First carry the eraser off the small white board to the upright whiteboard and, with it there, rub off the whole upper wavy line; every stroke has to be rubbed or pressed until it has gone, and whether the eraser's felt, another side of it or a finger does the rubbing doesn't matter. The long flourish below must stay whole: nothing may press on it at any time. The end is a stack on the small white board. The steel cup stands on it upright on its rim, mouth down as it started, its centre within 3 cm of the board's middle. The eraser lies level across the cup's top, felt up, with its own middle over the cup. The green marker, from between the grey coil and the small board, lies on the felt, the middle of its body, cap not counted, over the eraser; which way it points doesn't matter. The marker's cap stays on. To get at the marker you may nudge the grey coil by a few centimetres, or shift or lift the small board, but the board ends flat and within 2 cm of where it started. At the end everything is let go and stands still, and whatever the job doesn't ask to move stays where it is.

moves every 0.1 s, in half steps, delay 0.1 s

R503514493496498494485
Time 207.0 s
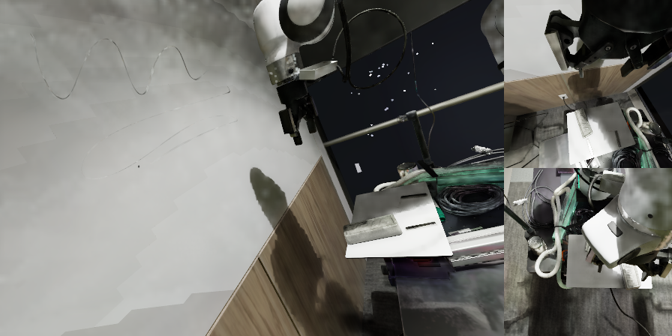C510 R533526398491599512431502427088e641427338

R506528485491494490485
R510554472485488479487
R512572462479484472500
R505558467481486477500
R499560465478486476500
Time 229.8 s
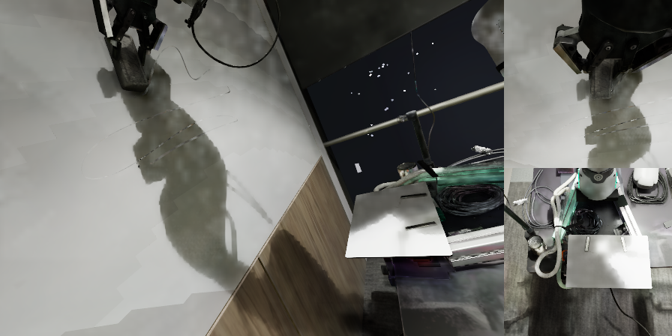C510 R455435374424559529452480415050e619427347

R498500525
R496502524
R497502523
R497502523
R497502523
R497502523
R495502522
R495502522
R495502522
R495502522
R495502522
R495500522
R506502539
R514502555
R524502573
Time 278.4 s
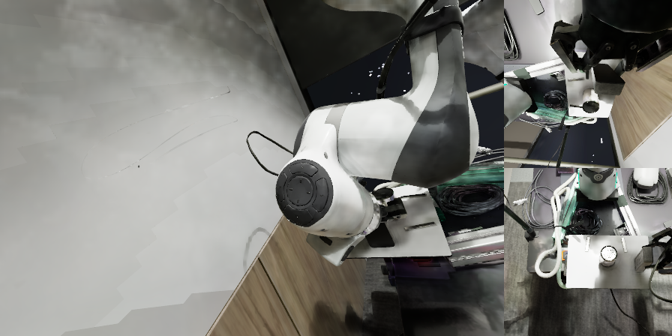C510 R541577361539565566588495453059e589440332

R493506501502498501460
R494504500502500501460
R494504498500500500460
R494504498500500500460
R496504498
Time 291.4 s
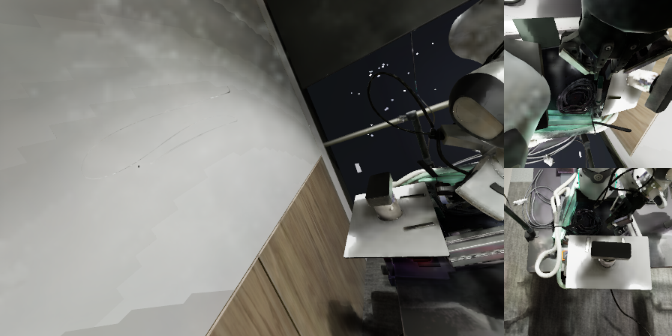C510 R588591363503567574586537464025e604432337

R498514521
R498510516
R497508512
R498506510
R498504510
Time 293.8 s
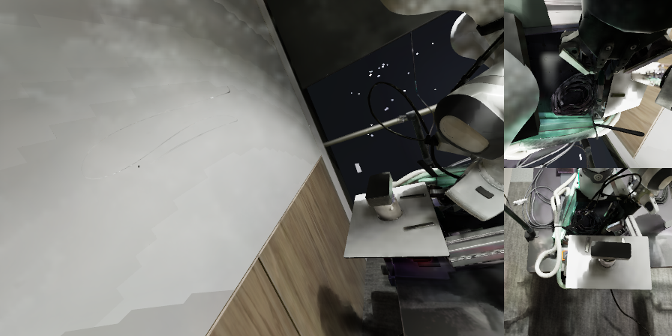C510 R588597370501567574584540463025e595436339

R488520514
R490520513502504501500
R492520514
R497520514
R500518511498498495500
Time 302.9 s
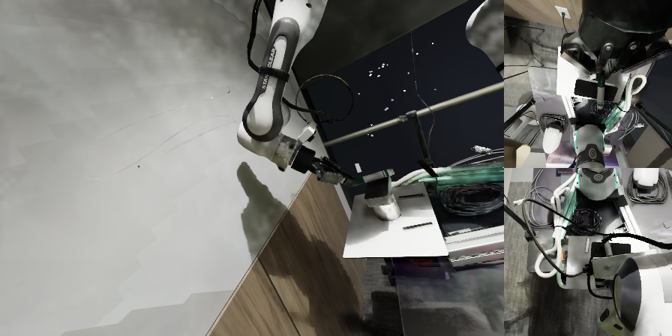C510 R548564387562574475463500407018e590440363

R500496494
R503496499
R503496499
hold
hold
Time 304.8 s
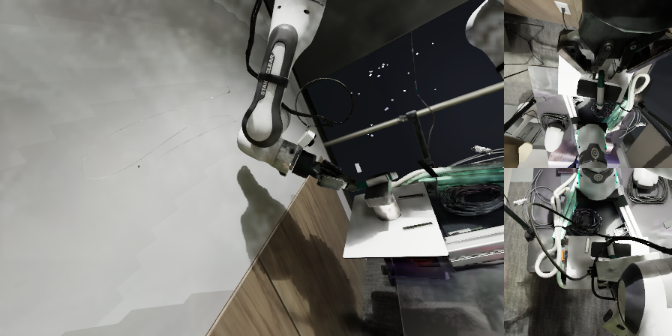C510 R547566386564573475463500407037e588441363

R505508498
R504504500
hold
hold
hold
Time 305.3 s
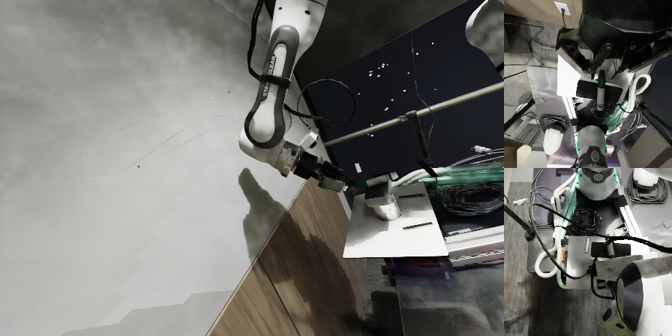C510 R548568386563573475463500407040e589441363

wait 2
R498474499501498507500
R497452501505498513500
R495420502508498523500
R497392503511500531500
R501388503511500531500
R506396500512500529500
R511432500509498519500
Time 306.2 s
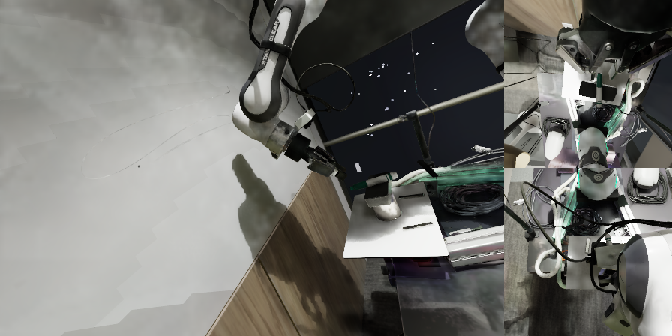C510 R544554386553582478463499407040e600434360

R513466499507498509500
R514492502506498502500
R511504505
R508506508
R505502509
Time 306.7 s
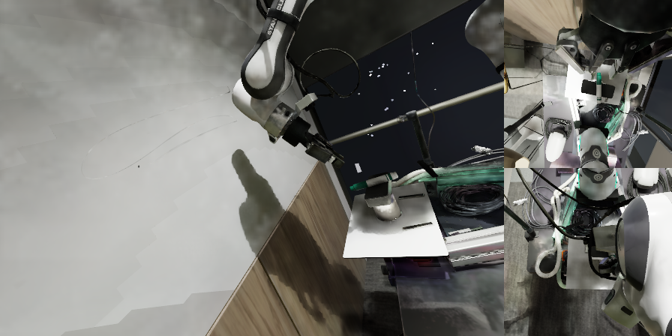C510 R546547385547586479462498407040e609430357

R502500510
R503498508
R502498505
hold
hold
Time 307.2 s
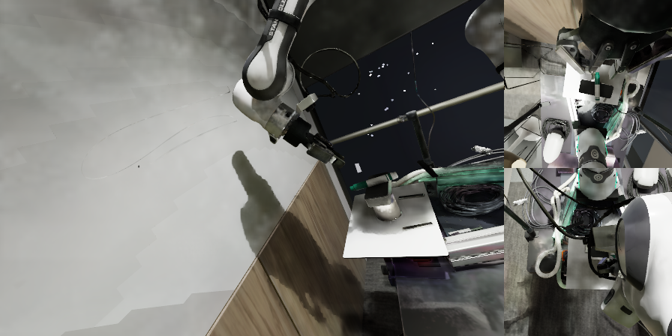C510 R546548386548586481463500407040e609430357

hold
hold
hold
hold
hold
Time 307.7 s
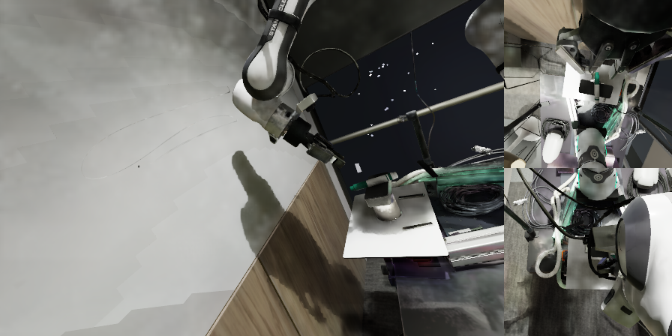C510 R546548387548586481463500407040e609430357

hold
hold
hold
hold
hold
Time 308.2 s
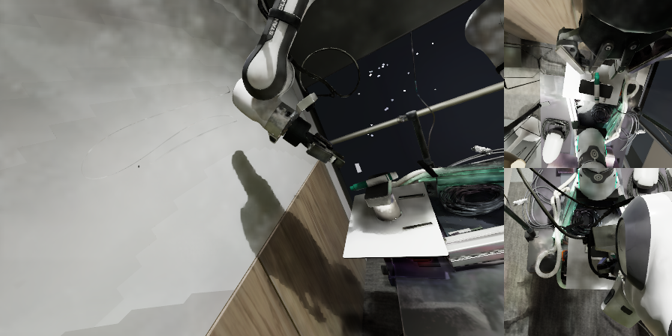C510 R546547387548586481463500407040e609430357

hold
hold
hold
hold
hold
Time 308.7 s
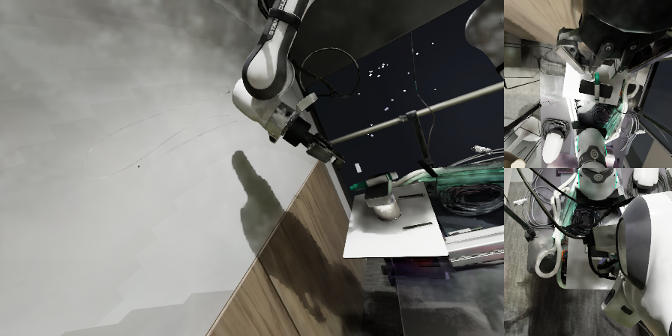C510 R546547386548586481463500407040e609430357

done
